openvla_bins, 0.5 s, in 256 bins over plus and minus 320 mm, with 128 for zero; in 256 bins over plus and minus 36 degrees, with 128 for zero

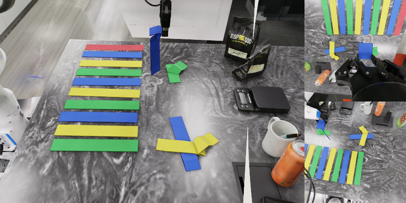R 42 -247 875, -1 72 69, 1 -69 72, 50. Camera 711, 1 -72 -70

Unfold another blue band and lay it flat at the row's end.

133 148 143 127 129 130 30
